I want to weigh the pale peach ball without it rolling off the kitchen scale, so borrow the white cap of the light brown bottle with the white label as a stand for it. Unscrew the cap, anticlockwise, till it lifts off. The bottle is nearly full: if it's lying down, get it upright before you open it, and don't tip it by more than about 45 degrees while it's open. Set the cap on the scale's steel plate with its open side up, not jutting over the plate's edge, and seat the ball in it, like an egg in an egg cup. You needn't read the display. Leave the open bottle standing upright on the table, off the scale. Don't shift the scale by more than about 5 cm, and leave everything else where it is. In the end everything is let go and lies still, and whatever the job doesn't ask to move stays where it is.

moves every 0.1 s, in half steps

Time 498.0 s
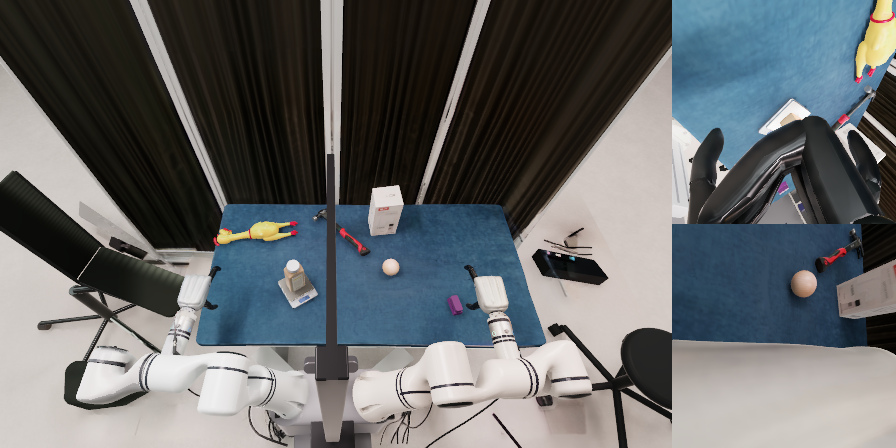C555 R605761373445571544495444583105e620695293 L408768375553576538508452587104e384697297

R494500478 L517506508496498489500
R487500455499502502500 L533512513493498480500
R478500420498504506500 L560518523488498463500
R472498401497506508500 L574522531482496451500
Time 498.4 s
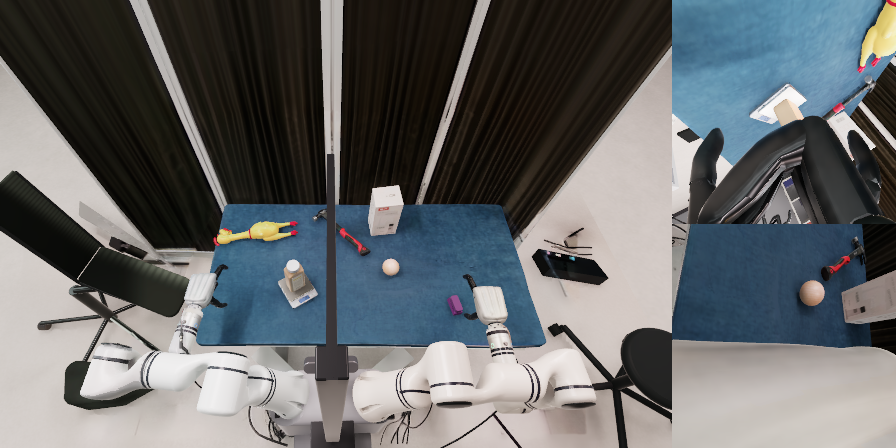C555 R602760362445570545498445583105e620695287 L415771378566567534497457590104e384699300

R471500390497506508500 L589528535482494448500
R469500389498506506500 L595532537482494448500
R468500390497506508500 L609540535481492445500
R465498390498504509500 L613546536482490448500
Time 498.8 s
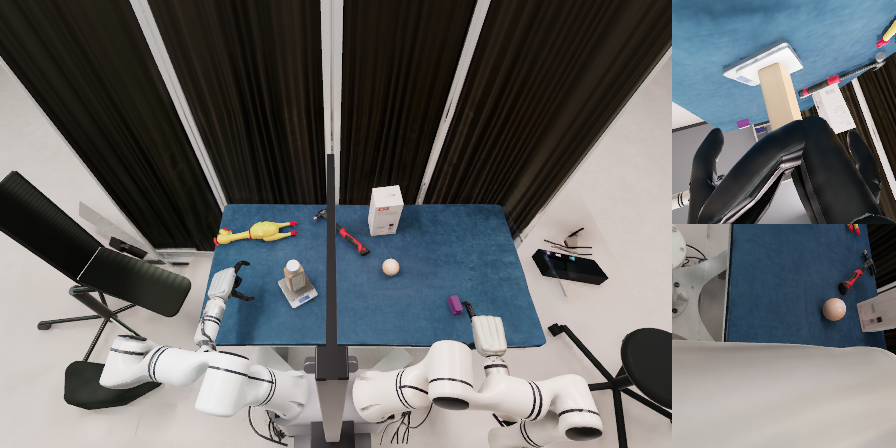C555 R595760340443568546503446584105e618696275 L434778386585543531479474594104e387708307

R472498405498504506500 L601540526482490454500
R476500419498504506500 L577530521486492462500
R484500442 L549518515491494473500
R486500456499502504500 L536514510493496480500
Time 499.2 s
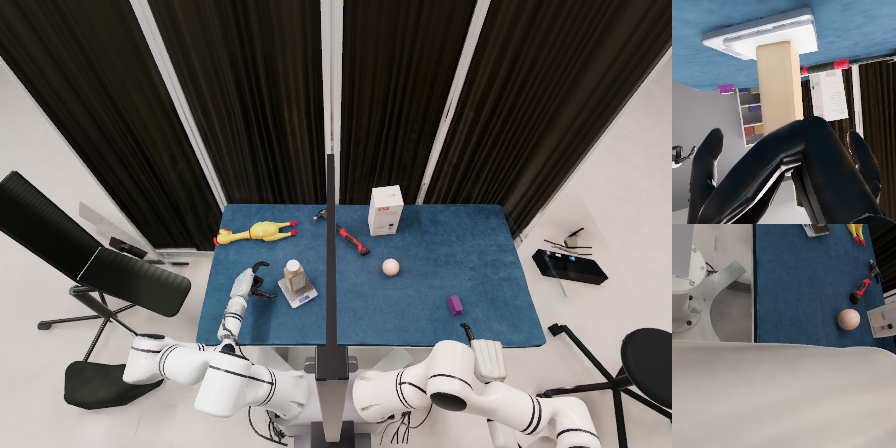C555 R591760326442567546506447585105e615698266 L448783389591524533469489594104e392718311

R492500474 L520506507497498488500
R496500482e489496474 L512504504498498493500
R498500493e493496480 L505502504
R498502496
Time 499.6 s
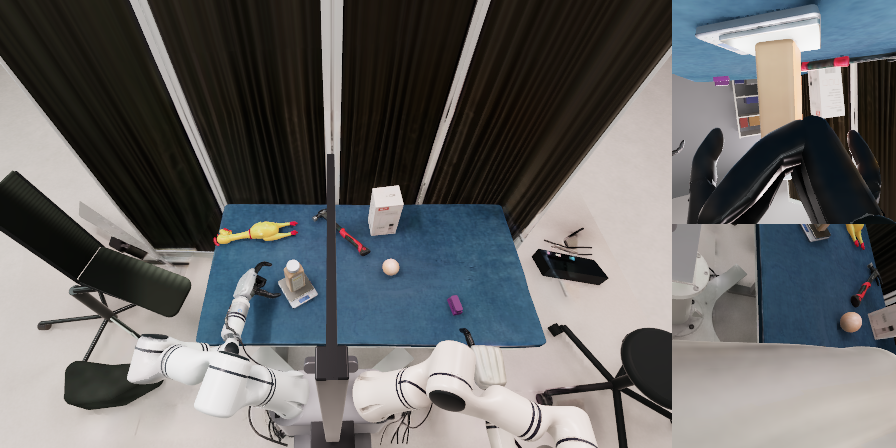C555 R590760323441566546507447585105e614697263 L450784390592521534467492594104e393720311

hold
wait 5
L521504506500502500490
L537508511500502500490
L544508511
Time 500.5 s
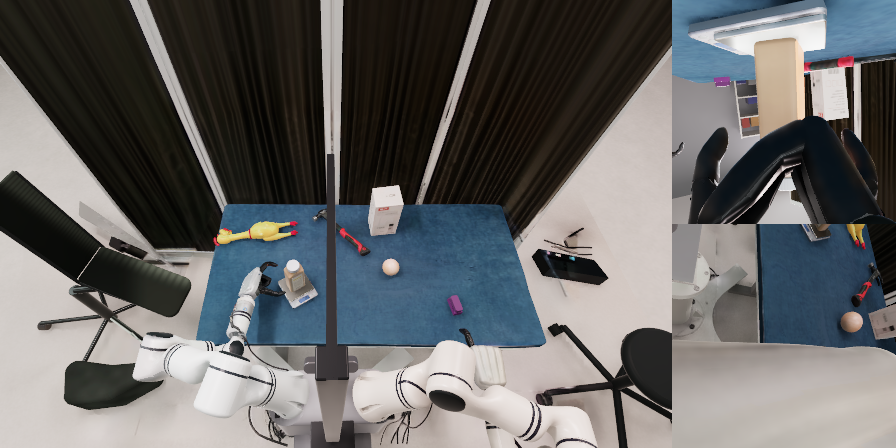C555 R590760323441566546507447585105e614697262 L455785391592521533468492595096e395722313

L528506509
L522504507501500498491
L520502507501500498491
L519502505
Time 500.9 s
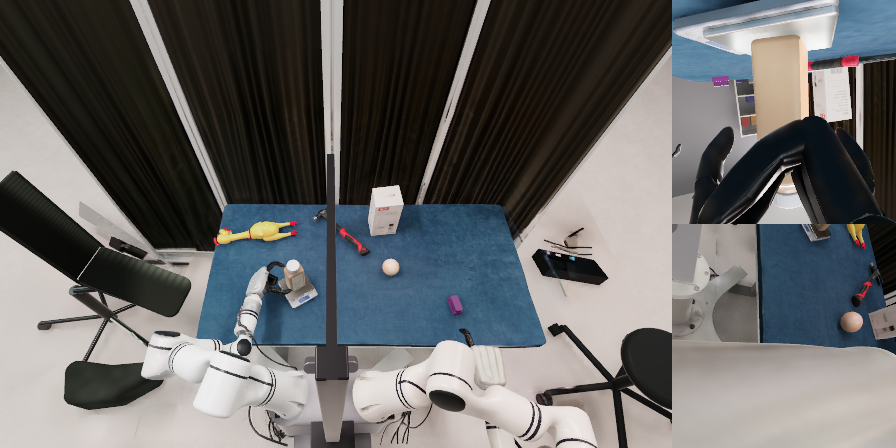C555 R590760323441566546507447585105e614697262 L459786393592520532469492595086e397725315

L515502507
L514504505
L508502503
L508502503
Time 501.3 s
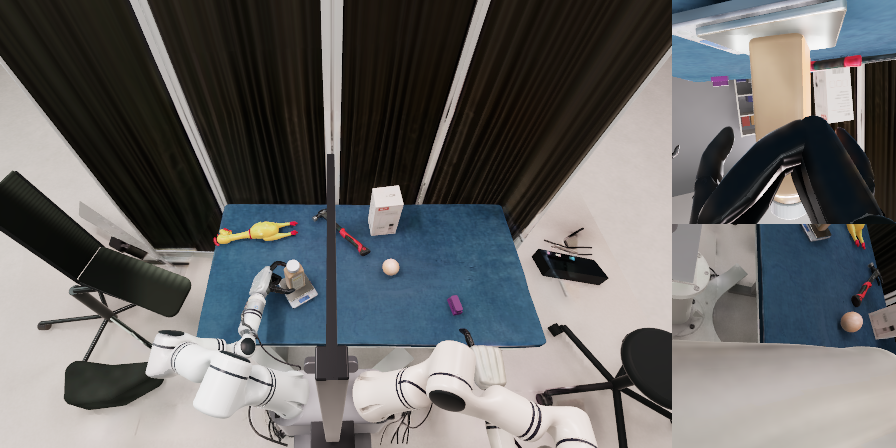C555 R590760323441566546507447585105e614697262 L462787394592520532469492595086e399727316

L509502504
L510500503
L504500501500500500460
L500500500500500500460
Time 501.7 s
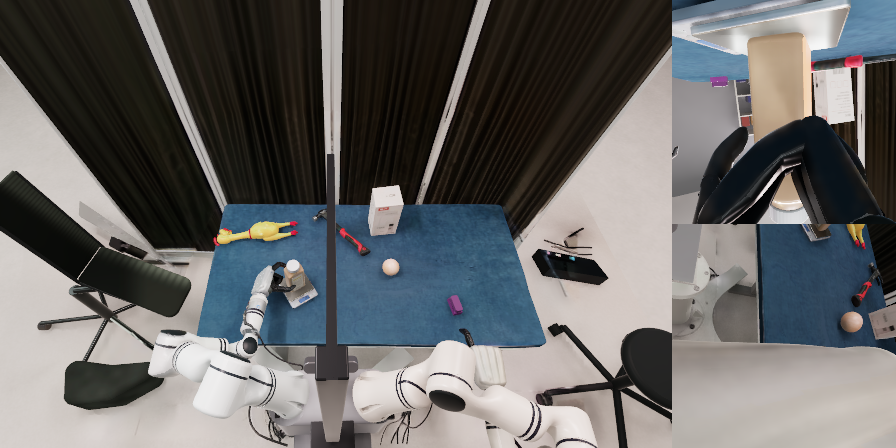C555 R590760323441566546507447585105e614697262 L463787394592520532469492595054e400728316

L500500500500500500460
L500498500500500500460
L500498500500500500462
L499500502500500500462
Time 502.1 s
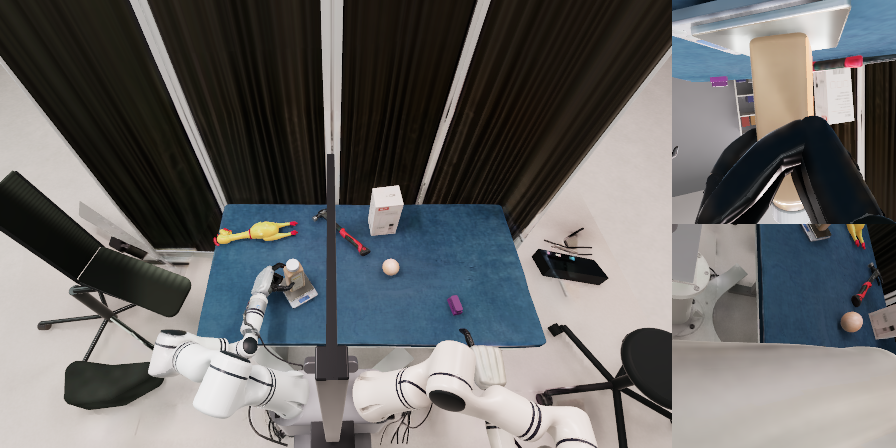C555 R590760323441566546507447585105e614697262 L463787394592520532469492595043e400728316

L500500500500500500462
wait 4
R495496524498498499500 L500494500
R486494547498496496500 L500490500
R476488585496490495495 L500480500
R469486607493488492495 L501472498502498501490
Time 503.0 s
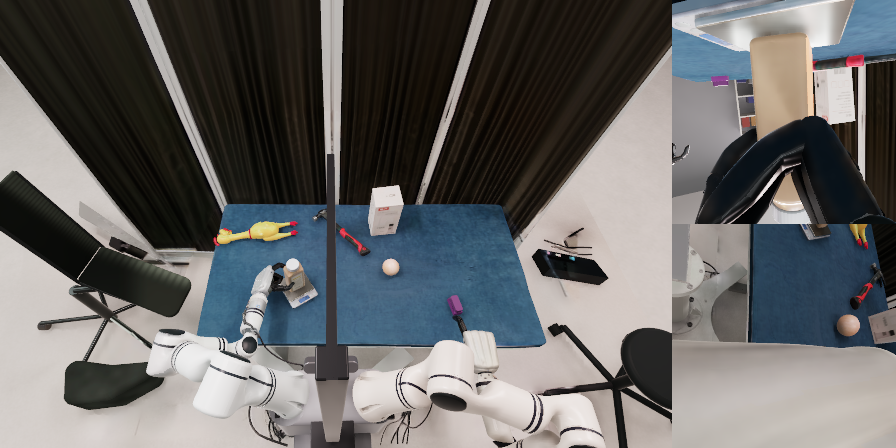C555 R586759335442569542502449586104e617694269 L463785393592521532469493595043e399726316

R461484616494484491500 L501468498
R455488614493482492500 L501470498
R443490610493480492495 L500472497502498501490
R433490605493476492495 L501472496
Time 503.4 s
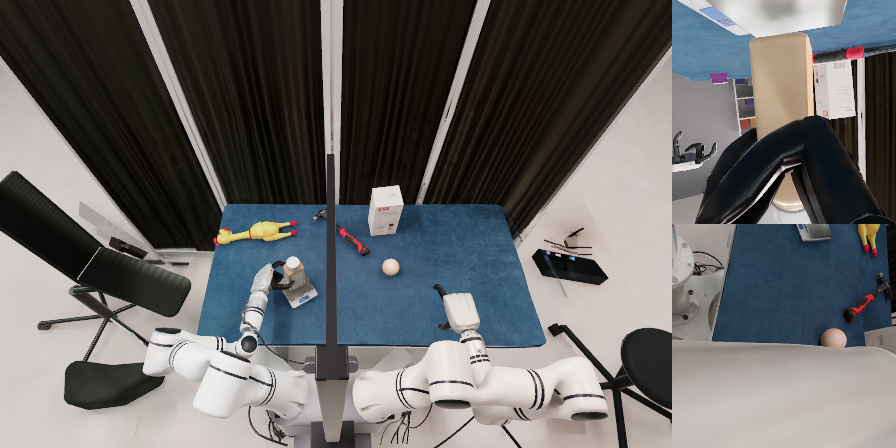C555 R577756357441575531488454588098e620690285 L464780392592522533468492594043e398724316

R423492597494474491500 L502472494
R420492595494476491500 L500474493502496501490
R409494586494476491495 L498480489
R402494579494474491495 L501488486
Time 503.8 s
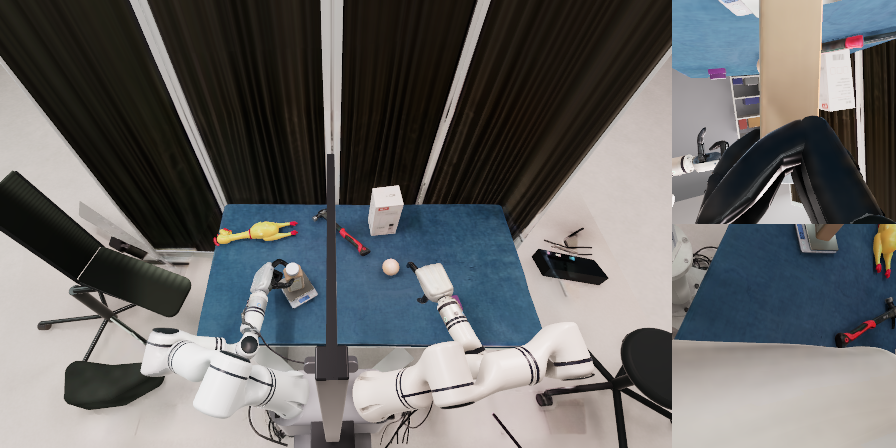C555 R560755376444580518470459586093e619687303 L465775391591522535467490594041e397724316

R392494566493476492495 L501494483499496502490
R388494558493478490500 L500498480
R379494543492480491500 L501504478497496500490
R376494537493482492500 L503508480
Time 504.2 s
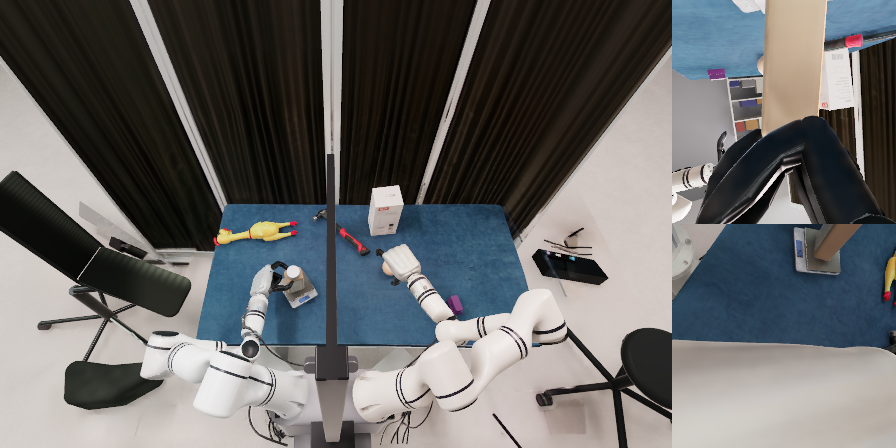C555 R539754387449586507454466582089e611688321 L464774388590523537464489593041e397725314

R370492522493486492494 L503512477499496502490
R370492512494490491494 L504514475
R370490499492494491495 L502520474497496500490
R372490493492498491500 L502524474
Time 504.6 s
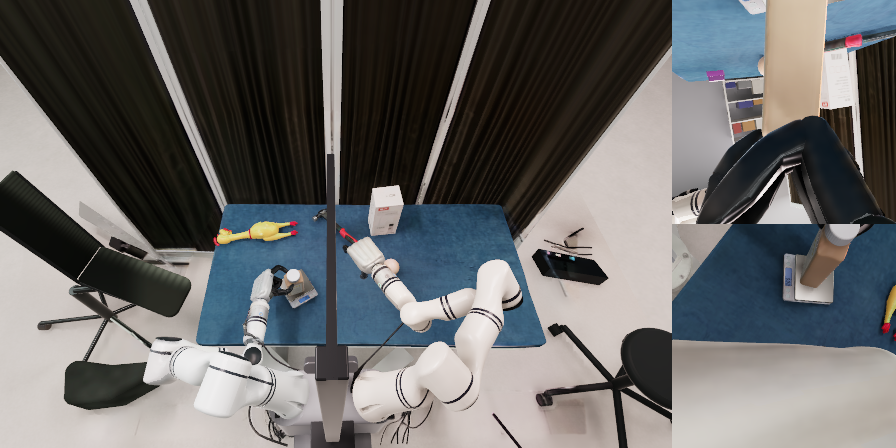C555 R514753389456590501447473580081e593690340 L465774385589523540462487592040e398728312

R372490480492500491500 L501530473495498504490
R373492471491504488500 L499536472495498504490
R375494465490506487500 L499540469492496504490
R376496458490506487500 L497546468490496503490
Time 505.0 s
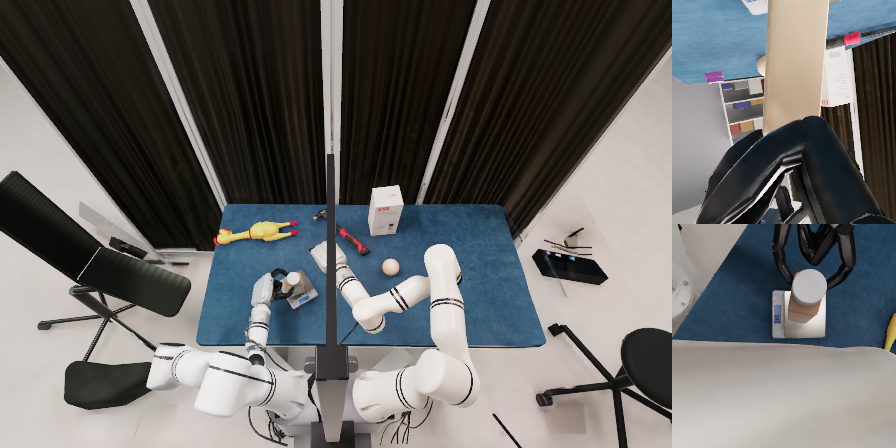C555 R489751385464593497448482583080e563691351 L465775382588522543460484590040e400731309

R396502461490504487500 L497550468488498503490
R411506465488500486500 L497552468486498505490
R437510477490500487500 L496550469486498505490
R449510481492496491500 L496550469486498505490
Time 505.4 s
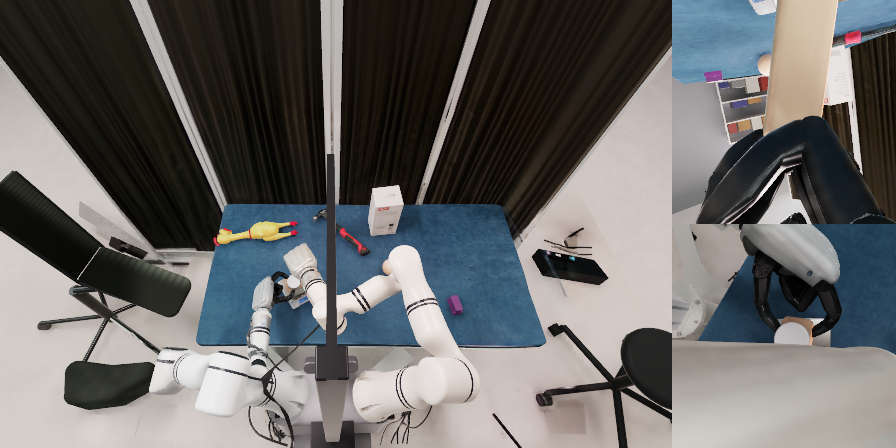C555 R474752380471595492448492585080e543691351 L465775380587521544459484590040e401734307

R471508488495496494500 L495550474485498506490
R480504493 L494550475485500506490
R491504496 L494548478485500506490
R496502495 L493548480485500506490
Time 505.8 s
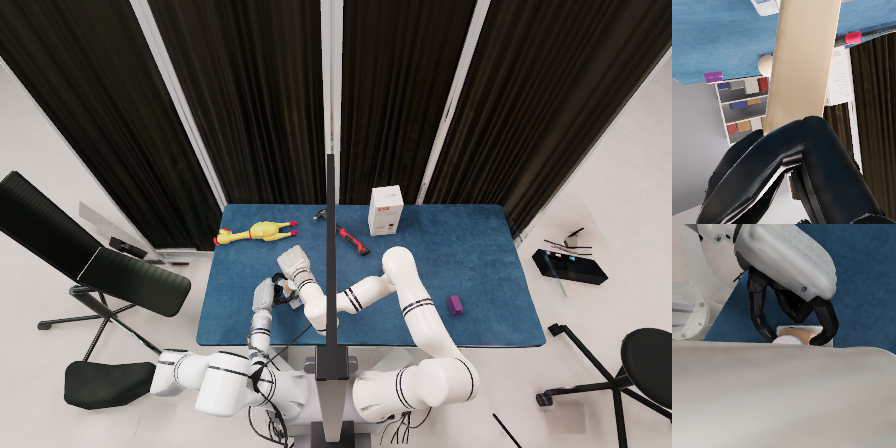C555 R470753378474596489446495584080e539690350 L466775379587521545458483589040e401734307

L493548480485500506490
L493548480485500503490
L493548480485500503490
L493548480485500506490
L493548480485500506490
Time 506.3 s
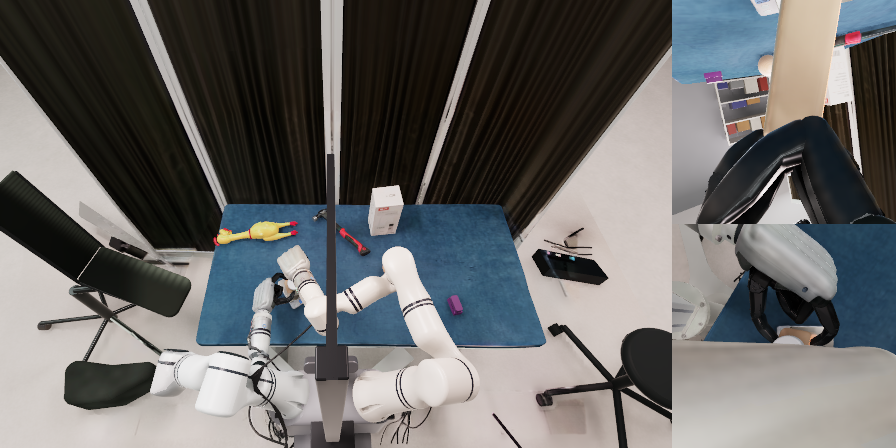C555 R470753378474596489446495584080e539690350 L466775379587521545458483589040e401734307

L493548480485500506490
L493548480485500506490
L493548480486500505490
L491546486480500503490
L487546490474500501490
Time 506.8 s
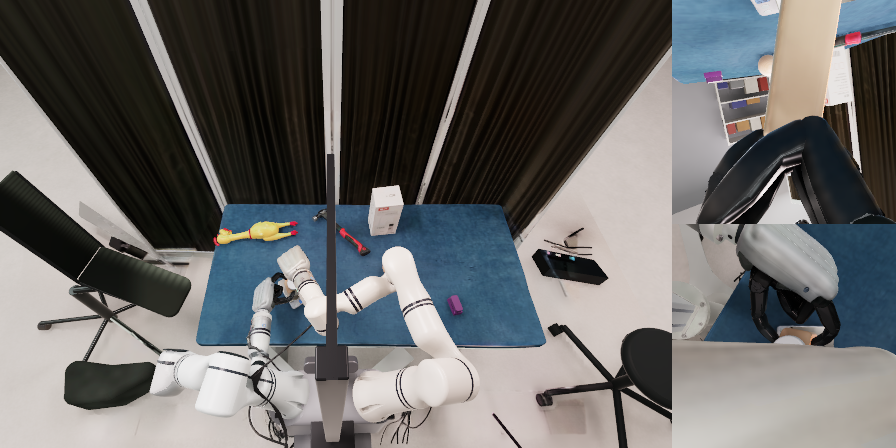C555 R470753378474596489446495584080e539690350 L465775380587521544458485590040e401734307

L488544493474500501490
L489544492474500501490
L488546493473500499490
L489546492474500501490
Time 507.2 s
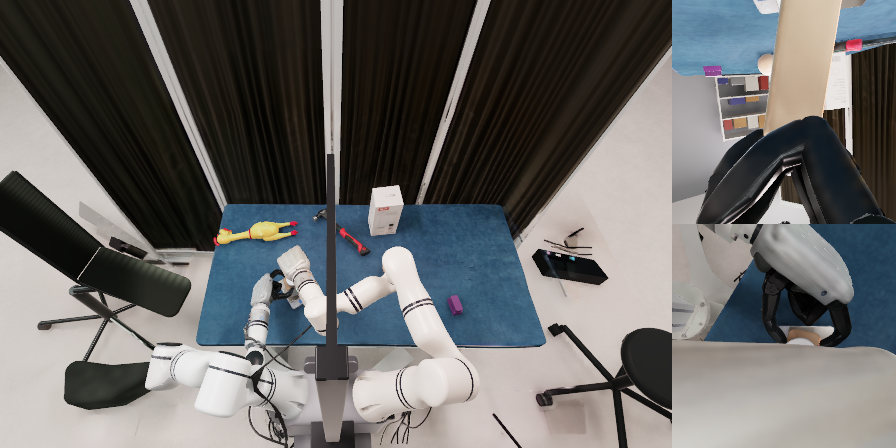C555 R470753378474596489446495584080e539690350 L465775382588522542458493590040e398730310

L487546490474500501490
L486546492473500499490
L487546490474500501490
L486548489474498501490
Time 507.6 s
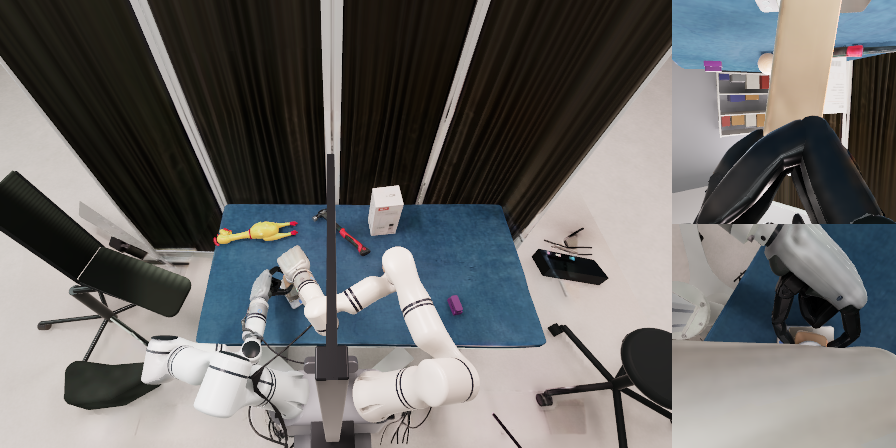C555 R470753378474596489446495584080e539690350 L464775385589523541458501591040e397725313

L486548489473498499490
L485548486473500499490
L484550488473500499490
L481550488473498499490
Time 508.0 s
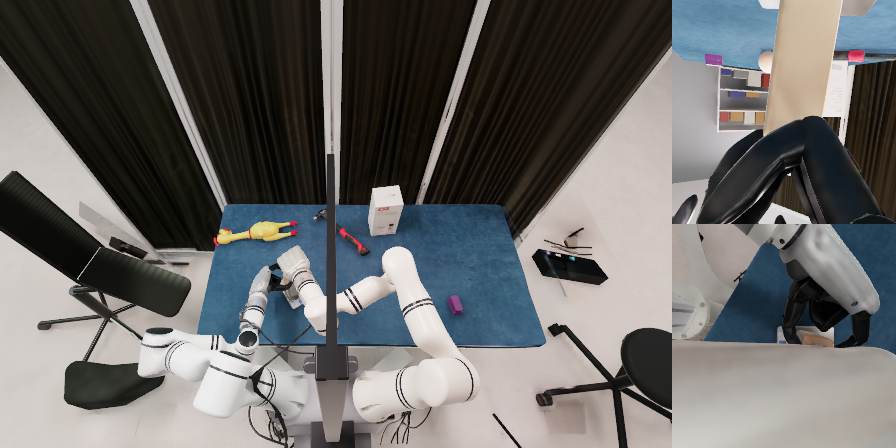C555 R470753378474596489446495584080e539690350 L463774387590522538459509591040e395721315

L481552485474498501490
L500500500500500500490
L500500500500500500490
L498504496
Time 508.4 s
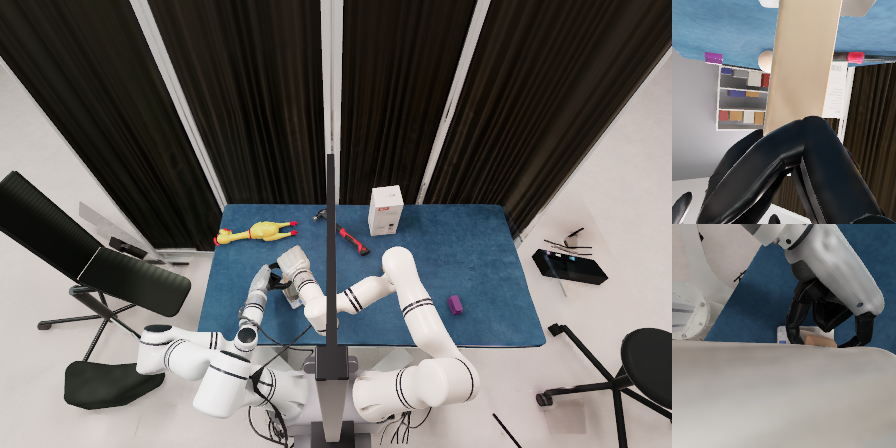C555 R470753378474596489446495584080e539690350 L463774388590523538459510591040e395719316

L497504498
L498506496
L500506497
L500506497
L500504497497500500534
L500504497497500500534
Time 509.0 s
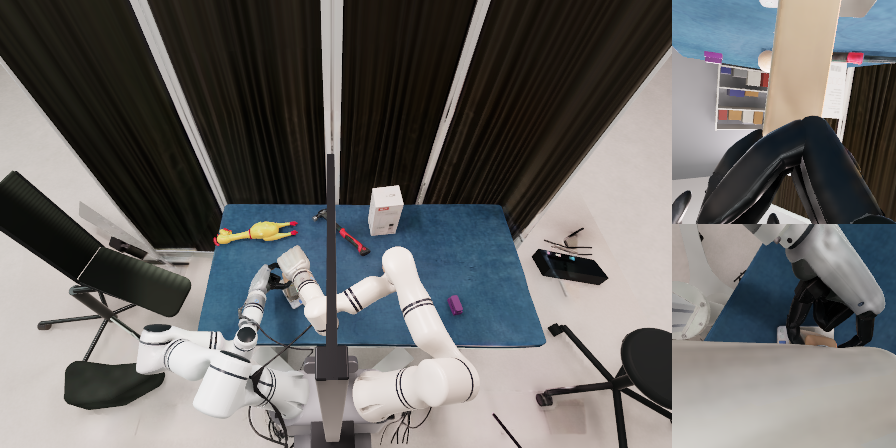C555 R470753378474596489446495584080e539690350 L463775388590523538459512590049e395719316

L498504499500500500526
L500496503503500500506
hold
hold
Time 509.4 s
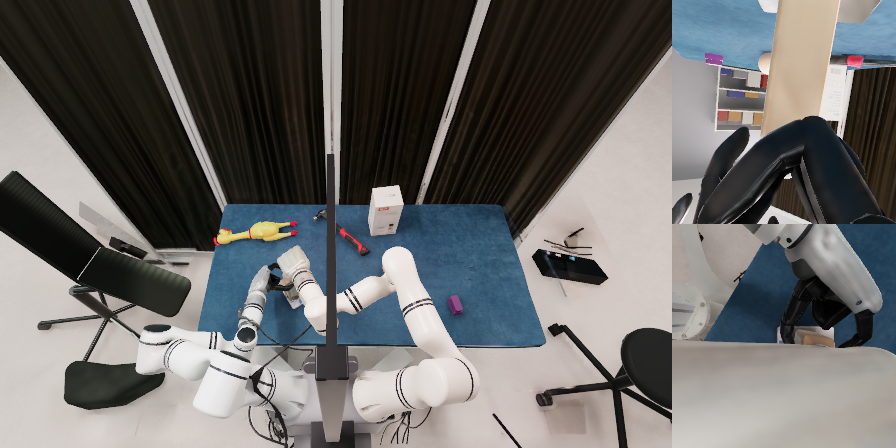C555 R470753378474596489446495584080e539690350 L463775387590523538459511590061e395719316

hold
L500510500504498498500
L500520500508496499500
L498532499510494500500
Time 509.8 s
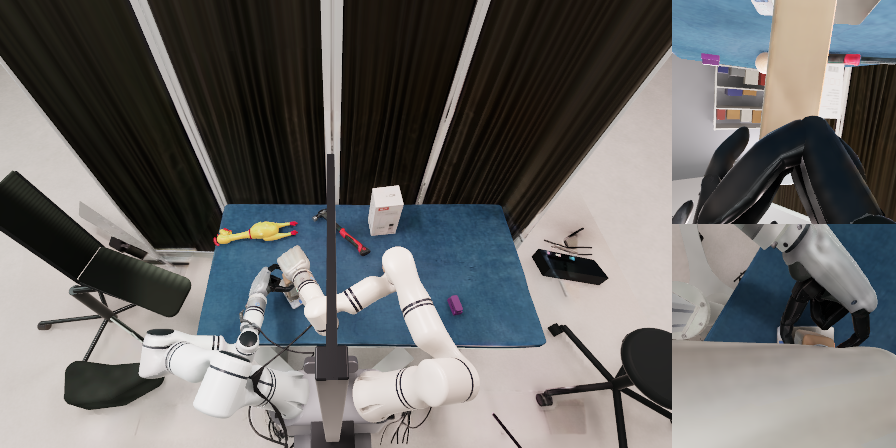C555 R470753378474596489446495584080e539690350 L463777388589521540457508590061e396723314

L498530499510494497500
L498526499507494498500
L498522499506496499500
L500516500506496499500
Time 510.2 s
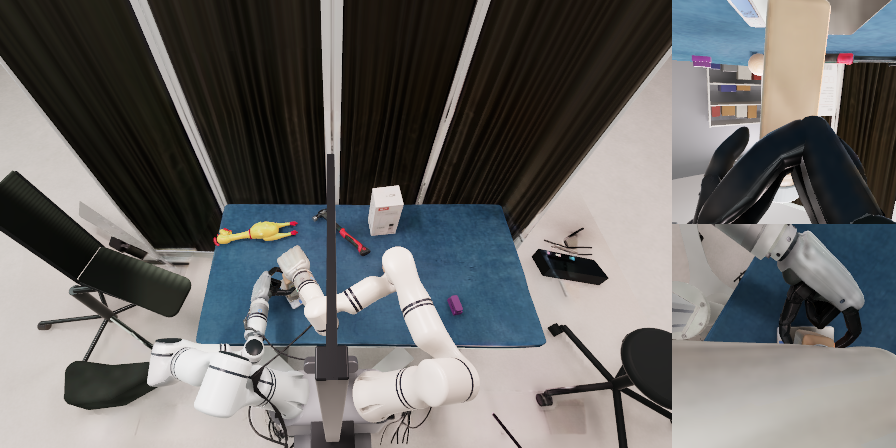C555 R470753378474596489446495584080e539690350 L463782388588517545454504589061e399729311

L498518499506496499500
L498516499506496499500
L498512499
L500510500504498501500
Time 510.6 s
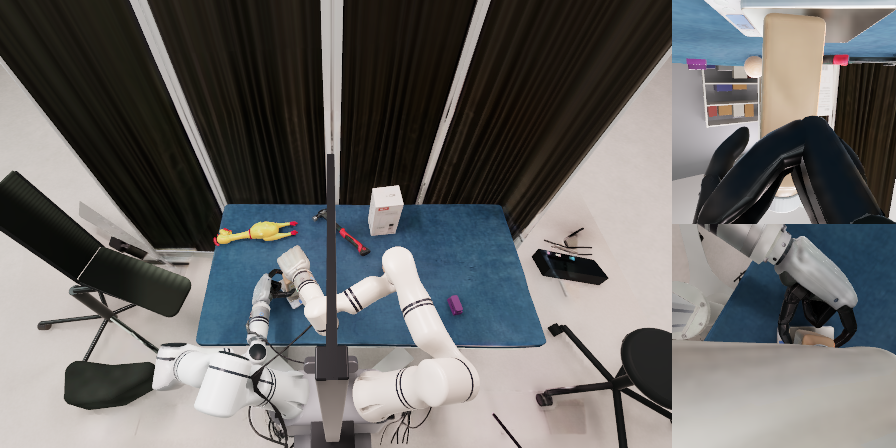C555 R470753378474596489446495584080e539690350 L463784388587516547452502588061e401733310

L500512500
L498510499503498500460
L498504499503500500460
L498502499500500500460
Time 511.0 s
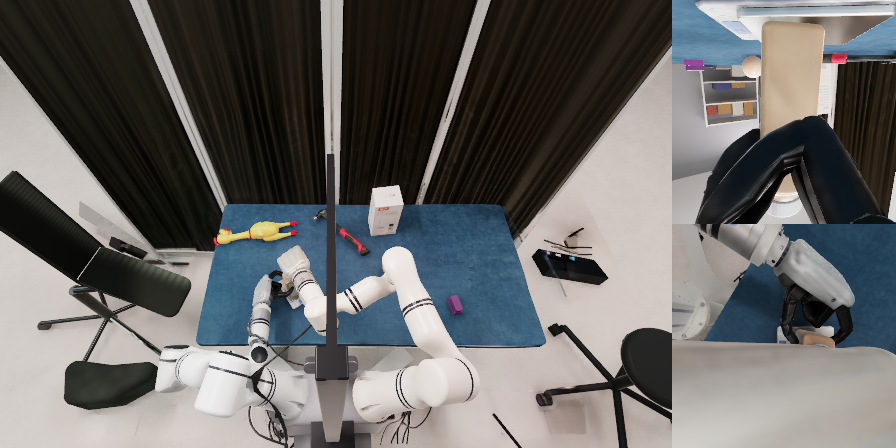C555 R470753378474596489446495584079e539690350 L463785388587514548452500588040e402734309

L498502499499500502465
L498502499500500500465
L498502499500500500465
hold
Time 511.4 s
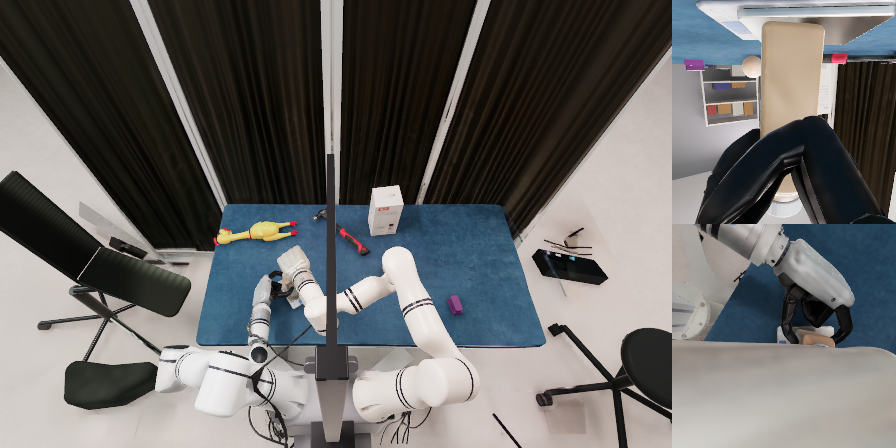C555 R470753378474596489446495584079e539690350 L463786388587514548452500587040e402734309

hold
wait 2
R490500510502498494500 L495488496499498502490
R480498520504494488500 L492476494500496503490
R471496525507490488500 L484472491500492503490
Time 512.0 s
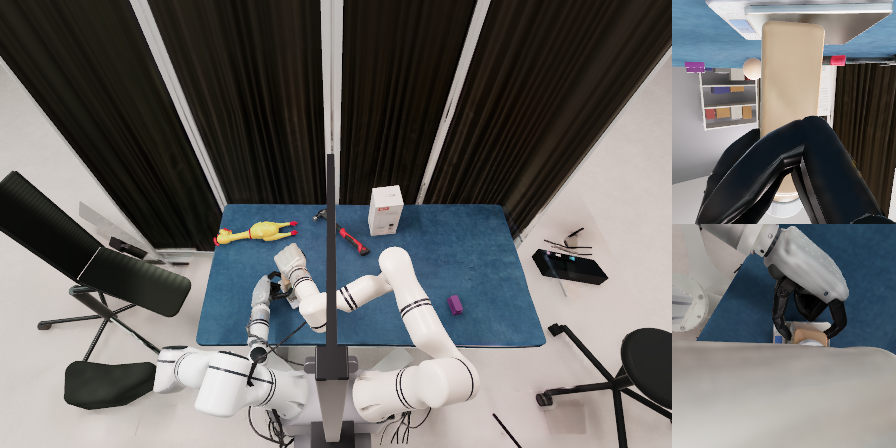C555 R468753381480598491444496583079e537689349 L461784386586517549450500587040e401734308

R467496527508488486500 L483472489502490504490
R472498524507492488500 L484480491502490504490
R478498516503494492500 L489484492502492501490
R487500507502496494500 L498486496
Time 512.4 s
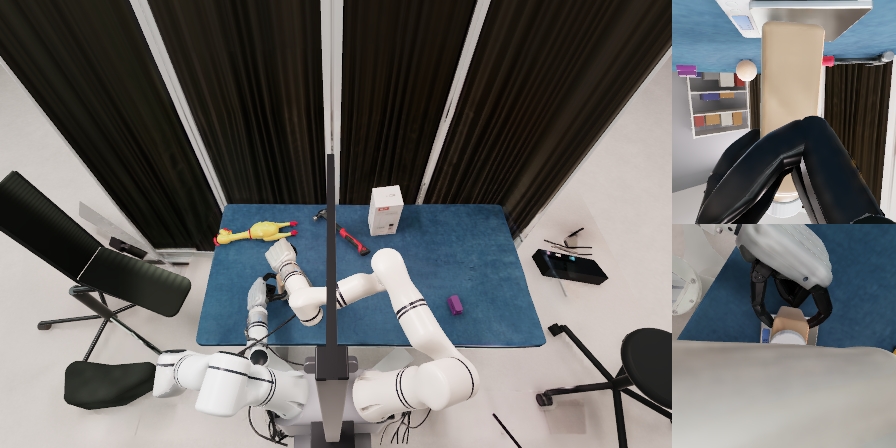C555 R463752385487599494440497580079e533688348 L458782384582520554446499584040e401734306

R492498507 L500488500
R496500502 L502490501
L502492501
L500492503
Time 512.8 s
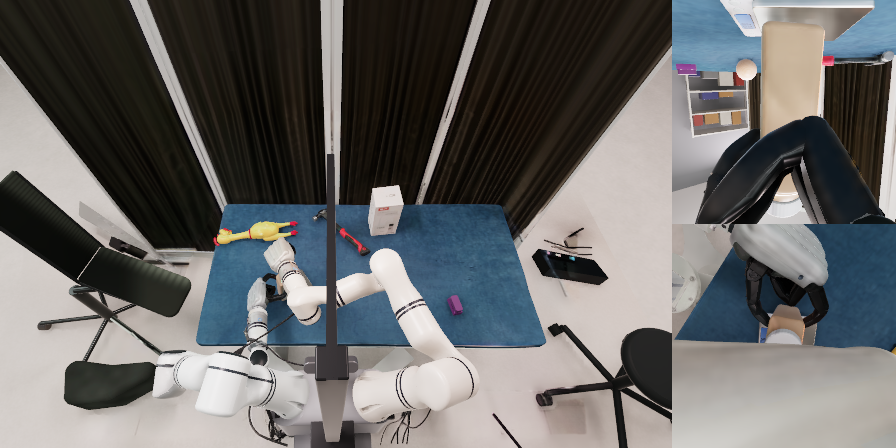C555 R462752386489599494439498579079e532687348 L458781384582519554445499584040e401734306

L500490503
L500494503
L500496503
hold
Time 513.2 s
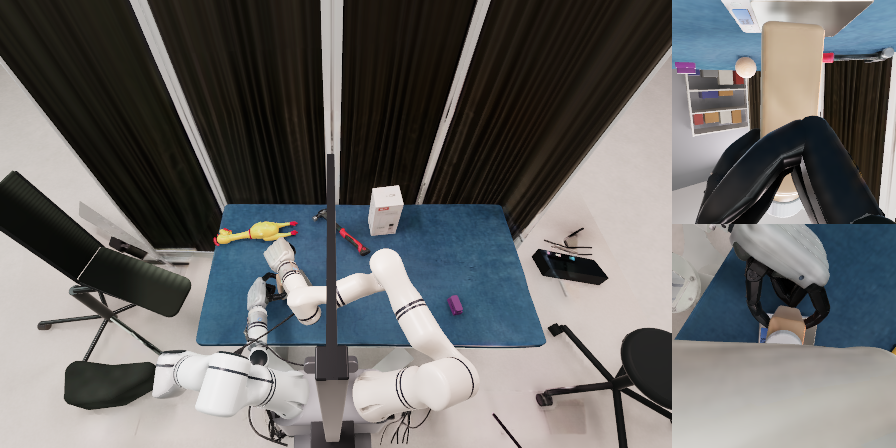C555 R462752386489599494439498579079e532688348 L458780384582519554445498584040e401734306

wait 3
R497516500500498500489
R497528500500498500489
R500534500
R502524501
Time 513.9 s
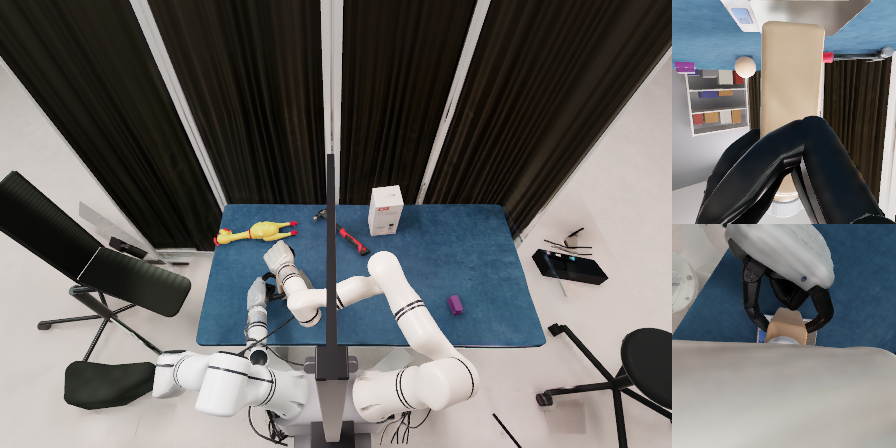C555 R461757386489599494438498578067e531690347 L458780384582519554445498584040e401734306

R502518501
R502516501
R502516501
R502516501
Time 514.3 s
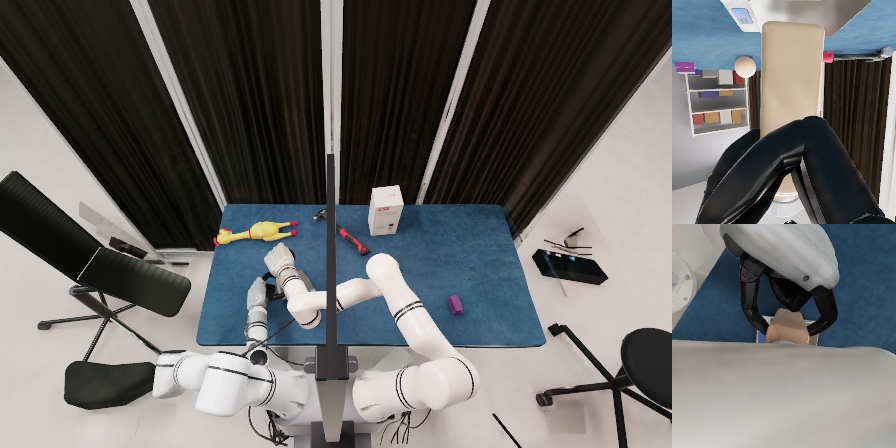C555 R461760386489599494438498578067e531692347 L458780384582519554445498584040e401734306

R502512501
R502512501500500500495
R500512503500500500495
R502508501500502500460e496494499
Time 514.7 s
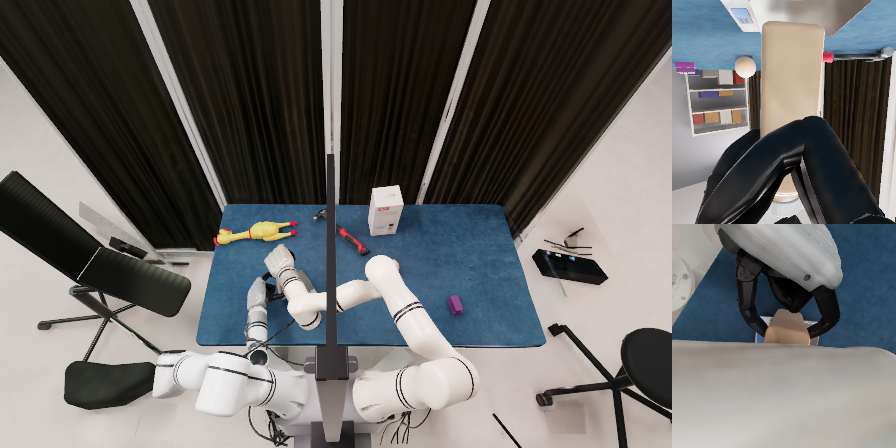C555 R461762386489599494438498578063e531693347 L458780384582518554445498584040e401734306

R502504501499502502460e496490499
R502498501500500500465
R500498503500500500465
R500498503502500501465
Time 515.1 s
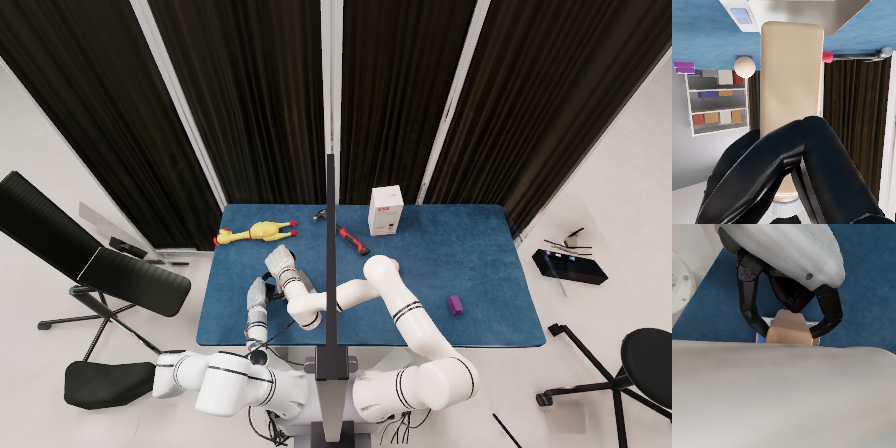C555 R461763386489599494438498579041e530692346 L458780384582518554445498583040e401734306

hold
hold
hold
hold
R502498501500490500490 L500500500500516500490
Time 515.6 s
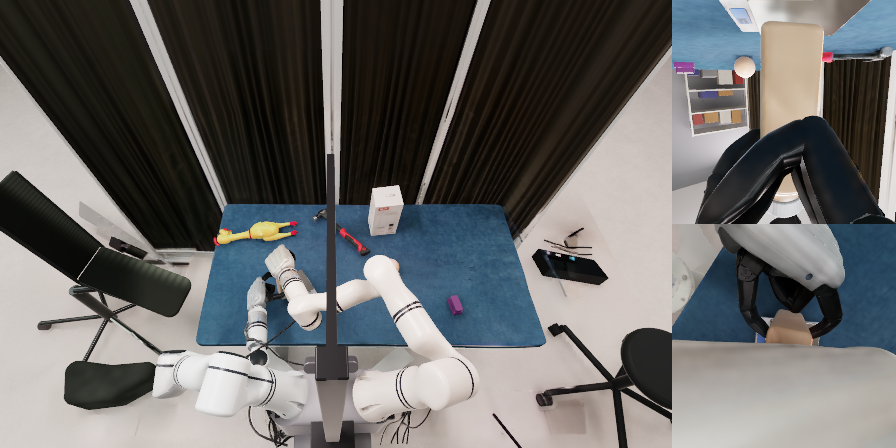C555 R461763386488599494438498579041e530692346 L458780384582518554445498583040e401734306

R500498500500482500490 L499500502499532502490
R499500502502478501490 L496500502499540504490
R499500502503476500490 L498502503499540504490
R500500500501476498490 L499502502498540503490
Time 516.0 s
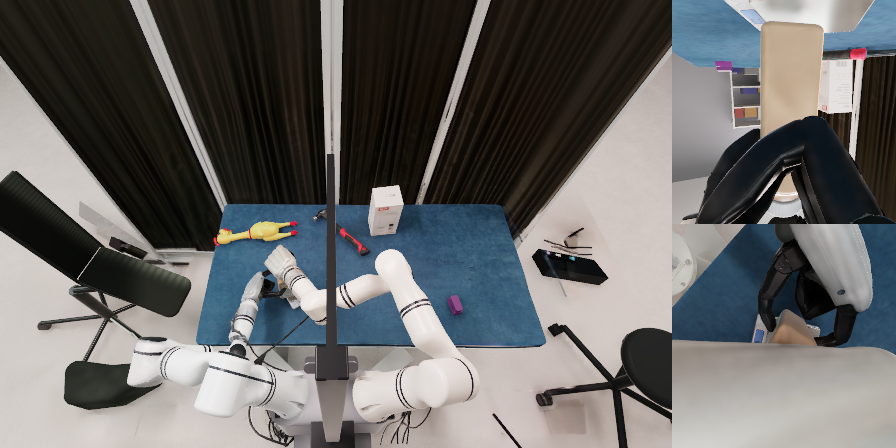C555 R461762386490599493426497567040e538691350 L458780385593517531469500595040e392719310

R499500502500478500490 L499500502499540504490
R499500502502478501490 L498502503499540504490
R502502501502476501490 L500502503499542504490
R502502501500476500490 L500502503501542506490
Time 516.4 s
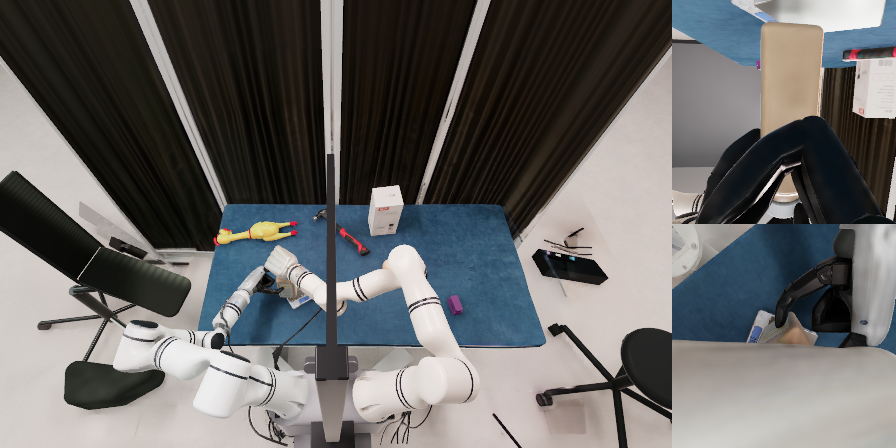C555 R461762386490599492416496554040e546689351 L457780386598517505495502600040e390707316

R502500501500478500490 L500500503501542506490
R502500501503478500490 L502500504502542504490
R503500502503478500490 L502500504504542505490
R503498502503478500490 L502500504504540505490
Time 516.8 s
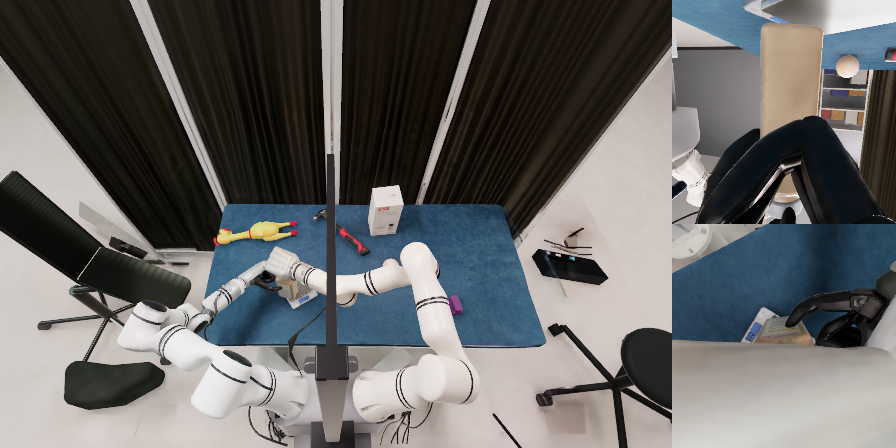C555 R461762385492599491408496540040e553688352 L457780386596518477523503597040e394703326

R502496504500478500490 L504498505502540501490
R502494504500478500490 L505500504502540501490
R503494502503478500490 L505500504502540501490
R502490504503486500490 L504498501503524500490
